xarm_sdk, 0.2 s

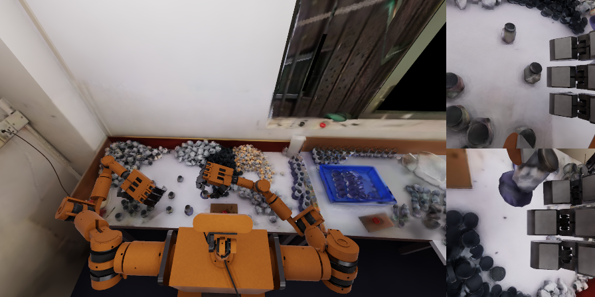R 395 99 136, -17 17 -97, -85 -52 6, 24, tips -136 -53 130, -139 -98 124, -97 -109 120, -76 -135 108. L 363 446 115, 41 8 -91, 22 -97 1, 53, tips -133 59 130, -147 119 128, -122 145 128, -97 169 116. Camera -122 -3 1133, 65 1 -76, 3 -100 1
right.set_servo_cartesian([395.1, 98.5, 136.2, 176.7, 13.7, -59.5])
right.set_gripper_position(179)
right.move_thumb(-136.5, -52.9, 130.3)
right.move_index(-138.7, -97.6, 123.8)
right.move_middle(-97.4, -109.5, 120.1)
right.move_ring(-76.4, -135.0, 107.9)
left.set_servo_cartesian([362.6, 445.6, 114.7, 179.3, -25.0, 13.1])
left.set_gripper_position(372)
left.move_thumb(-132.5, 58.9, 129.6)
left.move_index(-147.2, 119.0, 128.4)
left.move_middle(-121.8, 145.2, 128.0)
left.move_ring(-96.6, 169.2, 116.4)

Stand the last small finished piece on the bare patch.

right.set_servo_cartesian([401.5, 153.1, 113.1, 169.8, 14.5, -61.6])
right.set_gripper_position(166)
right.move_thumb(-135.6, -52.4, 131.0)
right.move_index(-139.3, -98.2, 124.2)
right.move_middle(-96.7, -108.8, 119.8)
right.move_ring(-75.6, -134.2, 107.6)
left.set_gripper_position(370)
left.move_thumb(-132.4, 58.8, 129.6)
left.move_index(-146.8, 118.6, 128.3)
left.move_middle(-122.4, 145.8, 127.9)
left.move_ring(-96.0, 168.6, 116.3)
